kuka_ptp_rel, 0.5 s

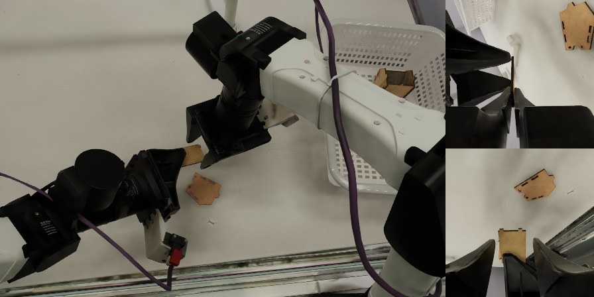R joints 39 111 91 -68 -8 104, 260 -20 106, -7 12 -99, -90 -43 2, 48. L joints -50 77 23 25 12 96, 243 17 109, 39 -80 -46, -21 41 -89, 2. Camera 21 5 719, 37 -9 -93, -2 -100 9

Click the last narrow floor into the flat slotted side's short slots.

R: PTP_REL {A1 -2.19, A2 -0.79, A3 4.17, A4 -5.45, A5 -0.01, A6 -3.20}
R: GRIP(48.4)
L: PTP_REL {A1 1.17, A2 -4.76, A3 2.48, A4 -14.33, A5 0.39, A6 -8.81}
L: GRIP(0.0)
